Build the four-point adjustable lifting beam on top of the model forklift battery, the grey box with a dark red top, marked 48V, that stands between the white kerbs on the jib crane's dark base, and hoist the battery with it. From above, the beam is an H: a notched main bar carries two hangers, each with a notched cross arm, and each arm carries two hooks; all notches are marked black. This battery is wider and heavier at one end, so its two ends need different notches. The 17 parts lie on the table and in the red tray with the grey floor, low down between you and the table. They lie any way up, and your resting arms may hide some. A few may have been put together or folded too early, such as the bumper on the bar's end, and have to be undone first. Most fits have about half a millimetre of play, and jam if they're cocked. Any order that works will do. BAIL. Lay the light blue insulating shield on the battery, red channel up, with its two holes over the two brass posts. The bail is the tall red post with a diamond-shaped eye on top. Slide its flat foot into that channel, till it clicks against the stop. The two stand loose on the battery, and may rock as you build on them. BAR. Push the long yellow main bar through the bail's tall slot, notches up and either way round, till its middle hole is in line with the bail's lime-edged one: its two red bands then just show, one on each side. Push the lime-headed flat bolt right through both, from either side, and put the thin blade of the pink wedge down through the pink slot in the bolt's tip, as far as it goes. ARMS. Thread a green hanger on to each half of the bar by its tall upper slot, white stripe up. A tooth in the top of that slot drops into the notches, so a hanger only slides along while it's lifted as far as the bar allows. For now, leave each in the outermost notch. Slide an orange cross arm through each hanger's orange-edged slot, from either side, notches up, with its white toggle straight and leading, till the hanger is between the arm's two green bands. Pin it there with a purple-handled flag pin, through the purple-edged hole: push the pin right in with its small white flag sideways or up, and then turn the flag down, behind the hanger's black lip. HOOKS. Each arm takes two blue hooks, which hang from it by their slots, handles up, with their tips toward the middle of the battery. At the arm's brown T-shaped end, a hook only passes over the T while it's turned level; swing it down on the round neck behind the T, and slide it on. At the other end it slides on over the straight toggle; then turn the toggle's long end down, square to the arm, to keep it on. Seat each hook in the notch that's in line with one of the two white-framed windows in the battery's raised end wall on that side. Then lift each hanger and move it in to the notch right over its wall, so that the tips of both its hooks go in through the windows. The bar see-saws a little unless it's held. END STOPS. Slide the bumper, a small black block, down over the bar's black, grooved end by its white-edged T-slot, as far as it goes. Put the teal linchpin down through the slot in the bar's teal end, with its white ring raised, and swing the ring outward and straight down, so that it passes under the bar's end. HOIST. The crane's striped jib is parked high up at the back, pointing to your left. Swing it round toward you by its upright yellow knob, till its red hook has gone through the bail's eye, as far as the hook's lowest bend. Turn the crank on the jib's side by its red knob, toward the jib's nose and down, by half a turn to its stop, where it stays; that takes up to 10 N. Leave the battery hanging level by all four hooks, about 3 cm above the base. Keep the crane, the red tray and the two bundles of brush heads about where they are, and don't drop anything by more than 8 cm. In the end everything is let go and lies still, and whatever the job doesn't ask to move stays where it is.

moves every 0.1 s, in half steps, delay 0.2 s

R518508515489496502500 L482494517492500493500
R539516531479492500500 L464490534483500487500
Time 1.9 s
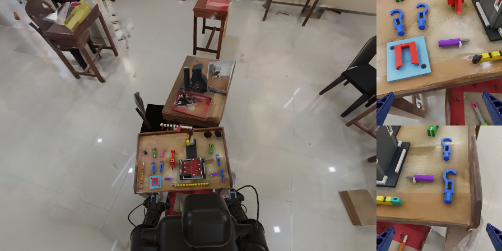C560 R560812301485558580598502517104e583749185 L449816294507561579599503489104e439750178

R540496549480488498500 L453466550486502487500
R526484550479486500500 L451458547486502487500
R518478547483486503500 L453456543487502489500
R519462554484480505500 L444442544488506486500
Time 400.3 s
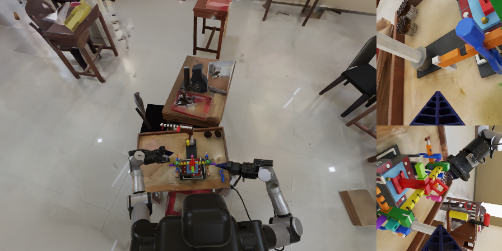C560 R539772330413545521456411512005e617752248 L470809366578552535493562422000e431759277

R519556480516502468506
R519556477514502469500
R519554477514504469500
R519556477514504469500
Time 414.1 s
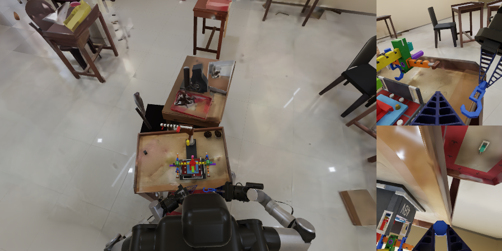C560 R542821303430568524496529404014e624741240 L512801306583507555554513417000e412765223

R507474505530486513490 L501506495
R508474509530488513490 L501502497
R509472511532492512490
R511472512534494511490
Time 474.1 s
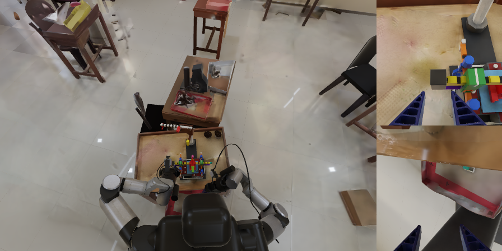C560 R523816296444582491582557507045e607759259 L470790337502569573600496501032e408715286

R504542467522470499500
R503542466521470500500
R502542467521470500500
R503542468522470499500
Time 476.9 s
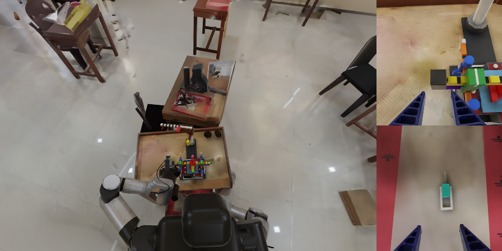C560 R510879284450587506516502599045e586773254 L470790337502569573600496501032e408715286

R498510504
R494510506502498499500
R497508502
R498504501
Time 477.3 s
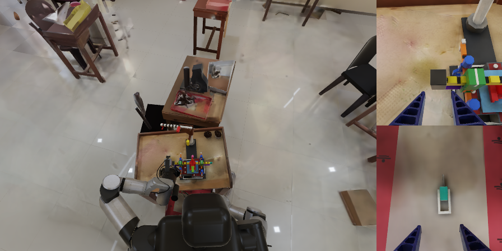C560 R509881285450586507515501599045e584773255 L470790337502569573600496501032e408715286

hold
hold
hold
R491514505502498499500
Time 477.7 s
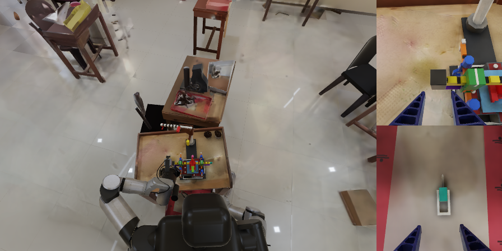C560 R508881286450587507514501599045e582773255 L470790337502569573600496501032e408715286

R484528509503500498500
R483530507502500496500
R490528506502500496500
R490522506
R497514502
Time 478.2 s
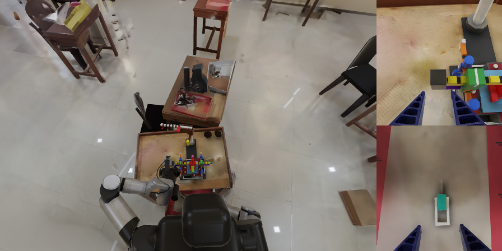C560 R505886287452587508514499599045e576775256 L470790337502569573600496501032e408715286

R498512501
R497512502
R496512500
R497510502
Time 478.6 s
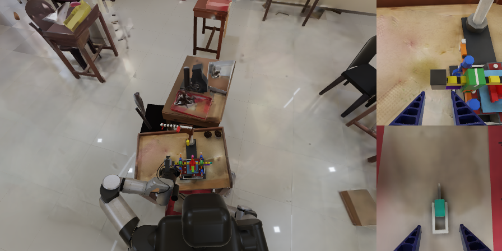C560 R504889288452587509514498599045e572775257 L470790337502569573600496501032e408715286

R498506501
R498506501
R497510499
R496508500
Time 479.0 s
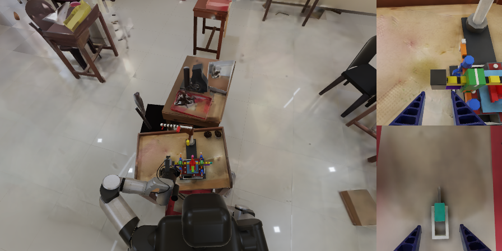C560 R503891288452587509514498599045e569775258 L470790337502569573600496501032e408715286

R501504502
hold
hold
hold
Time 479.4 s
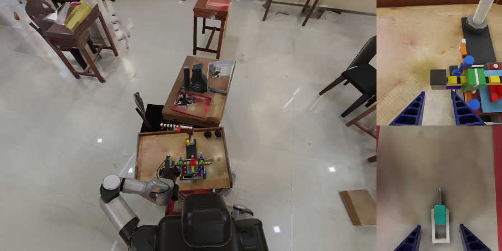C560 R502892288452587509514498599045e567775259 L470790337502569573600496501032e408715286

R502502499
R500504500
R500504500
hold
R500502500
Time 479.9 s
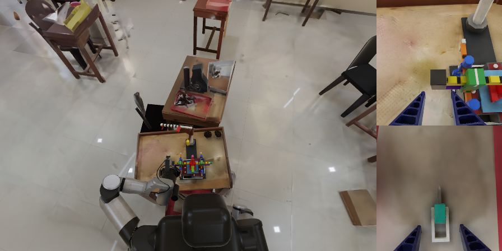C560 R503892288452587509514498599045e567775259 L470790337502569573600496501032e408715286

R497504499
R497502499
R500500500
hold
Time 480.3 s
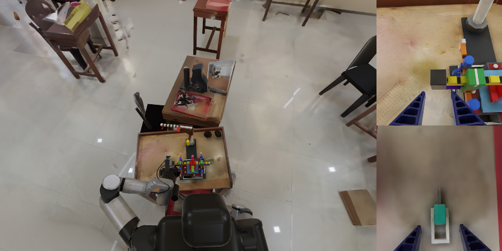C560 R502893288452587509514498599045e566775259 L470790337502569573600496501032e408715286

R502498499
hold
hold
hold
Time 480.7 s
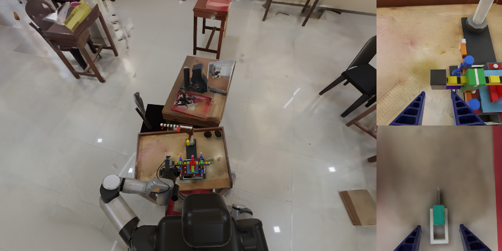C560 R502892288452587509514498599045e566775259 L470790337502569573600496501032e408715286

R500500500500500500460
R500500500500500500460
R500500500500500500470
R500500500500500500484
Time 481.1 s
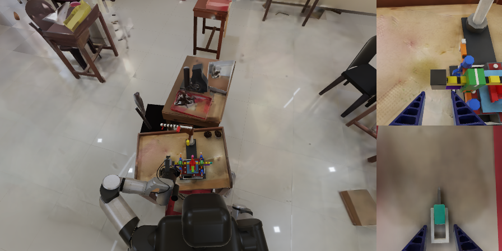C560 R502892288452587509514498599024e567775259 L470790337502569573600496501032e408715286

R500500500500500500484
R500500500500500500484
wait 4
R503482498
R507464496
R520446491
R532434484
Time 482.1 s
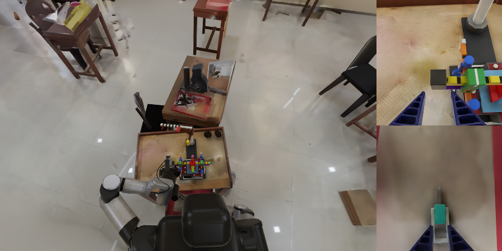C560 R504890288453588509514498599018e570775258 L470790337502569573600496501032e408715286

R524458489
R498482497
R494496501
hold
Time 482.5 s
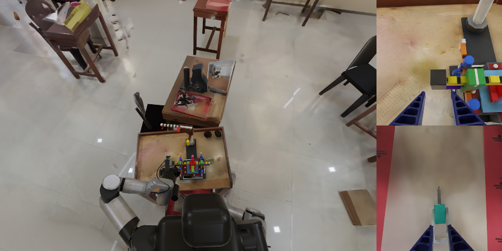C560 R509881286452587509514498599018e583773254 L470790337502569573600496501032e408715286

hold
R512482484496506500490 L524494493499504498500
R523464468489510502490 L547488489500510496500
R531454461487514501490 L568490486500516493500
R529448467485516502490 L573498486500518496500
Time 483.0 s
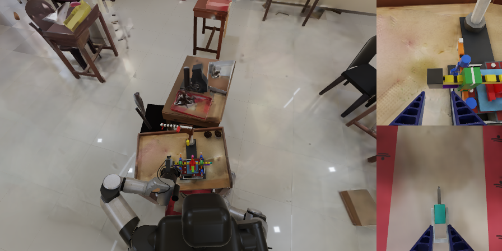C560 R510879283452588508517500599018e585773253 L472790336504569573600496499032e410715287

R525452472488512503490 L566500487500516496500
R523454484486514504490 L563502489500514496500
R522454490483518503490 L567506489500514496500
R523454496484518500490 L572506489500516496500
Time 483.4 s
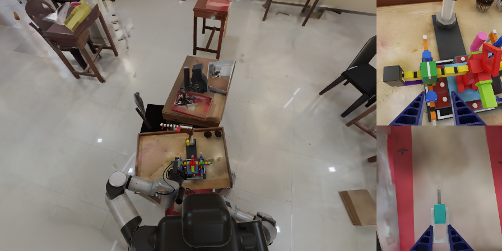C560 R517870277452588504527511596018e596769248 L486789333514569571599492488032e415717290

R520456498483518503490 L571506487500516496500
R518458503483518503490 L571504487501514495500
R522460506482518501490 L571504487501514495500
R518460508483518503490 L571504487500514496500e546504520
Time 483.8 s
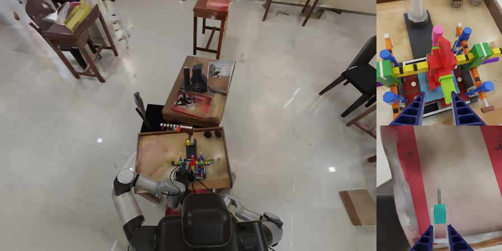C560 R521861276451587499539523589018e602765248 L501790330525568569597489477032e423720294

R518462515485518502490 L572502489500514496500e549500518
R518464515484518500490 L569502488501512497500
R514464517482518501490 L568502493499512498500
R515464519483518503490 L571500498499512498500
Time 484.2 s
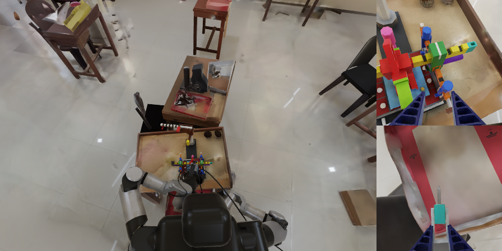C560 R525853277450586494551535579018e606762249 L515790328534567566593485467032e432722298

R515466519485518502490 L570496506501510495500
R519462521479522500490 L540498502501506497500
R519456526476524502490 L511500503
R522458534476526502490
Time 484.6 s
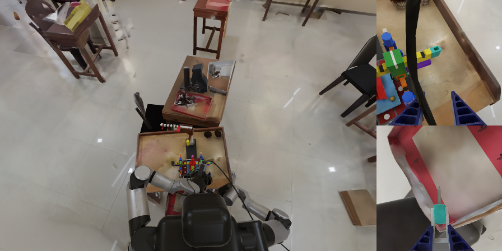C560 R528846279448585489560546565018e609759252 L529790327540566563590483460032e440723300

R522460531475528501490
R522460531475528501490
R521460532475528501490
R522462534475528501490
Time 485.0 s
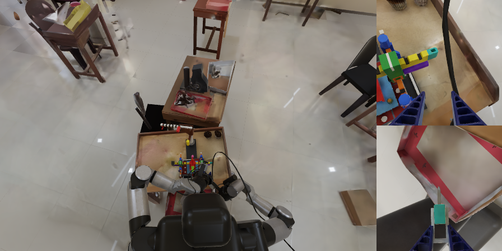C560 R532837284444581483570558542018e612755255 L529790327540566563590483460032e441723300

R520462535475526501490
R519464533475528501490
R519464533476528502490
R520466530473528502490
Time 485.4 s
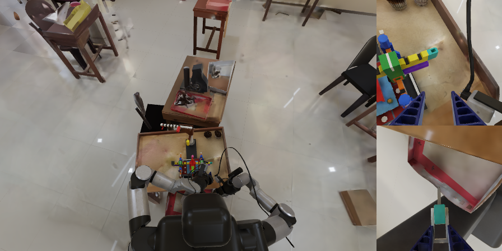C560 R536828290439577479575564516018e613753258 L529791327540566563590483460032e441723300

R518466531473528502490
R516466532475528501490
R518466531475528501490
R515466530476526502490
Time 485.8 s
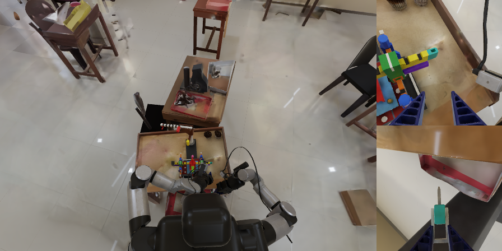C560 R539821296434571478575565487018e613751261 L529791327540566563590483460032e441723300

R515468530475528501490
R515468530473528502490
R515466530474528503490
R514468531473528502490
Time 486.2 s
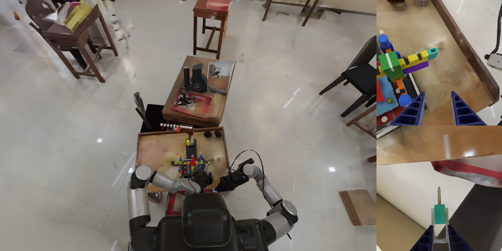C560 R542814301428566478569561460018e614749263 L529791327540566563590483460032e441723300

R513468530475526501490
R511468531475526501490
R511468531473528502490
R507466533474528503490
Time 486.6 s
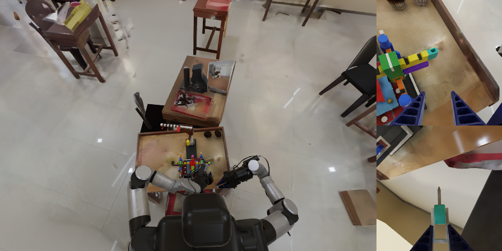C560 R544807307423561480557551436018e614747265 L529791327540566563590483460032e441723300

R507466535476528502490
R503466537475528501490
R501466538475528501490
R499466542476528502490
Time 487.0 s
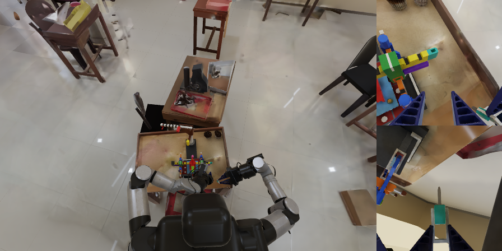C560 R545800313419557485542537417018e615745266 L529791327540566563590483460032e441723300

R496466546476528502490
R490464554474528503490
R484462560474526503490
R478466561479522500490
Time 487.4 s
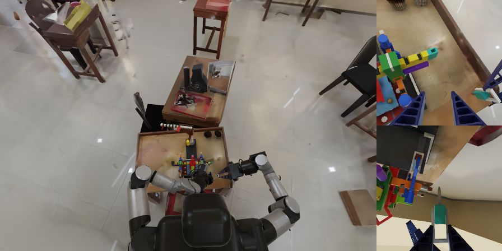C560 R545793322416553491523520405018e615744268 L529791327540566563590483460032e441723300

R476474555484518500490
R481480543489512502490
R483488535492508502490
R483490531494506501490
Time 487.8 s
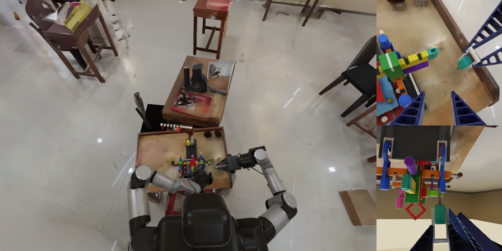C560 R541787333414551496508506400018e612742274 L529791327540566563590483460032e441723300

R486492524496504500490
R490494519497504499490
R491496517
R492496514497502499490
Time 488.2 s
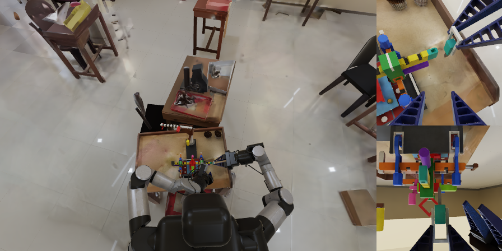C560 R538784339414550498503502400018e609742278 L529791327540566563590483460032e441723300

R493496511
R494498510497502499490
R493498508
R494498510497502499490
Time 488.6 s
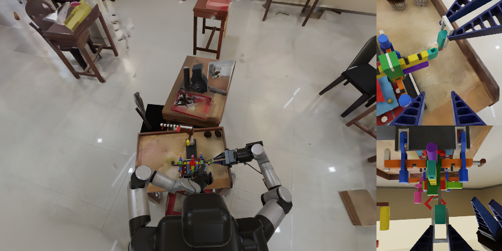C560 R536783341414551499502500400018e608741280 L529791327540566563590483460032e441723300

R496500509
R498500504
hold
hold
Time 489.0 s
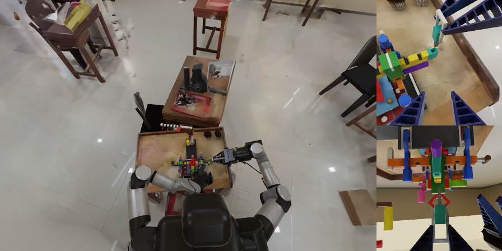C560 R536783343414551499501499400018e607741281 L529791327540566563590483460032e441723300

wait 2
R501506502501500502490
R503510501
R503512501500500504490
R503510501
R501510502500500504490
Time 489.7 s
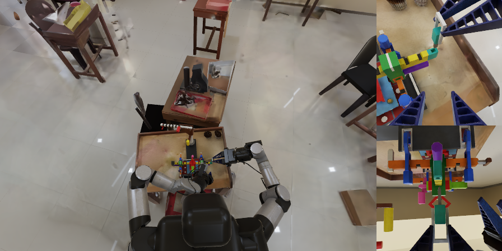C560 R536784343413550499501500400018e606742281 L529791327540566563590483460032e441723300

R501504502
hold
R499496503
R498496501
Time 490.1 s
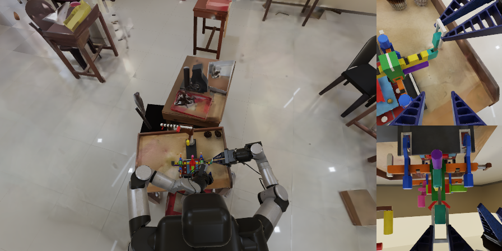C560 R536786343412548499501499400018e605743282 L529791327540566563590483460032e441723300

hold
hold
hold
hold
R500504500
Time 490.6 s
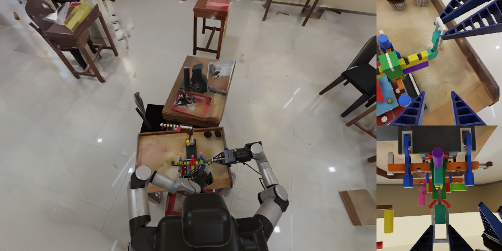C560 R536786343412548499501500400018e605743282 L529791327540566563590483460032e441723300

R500510500
R501512502
R500512500
R500512500
R502514499
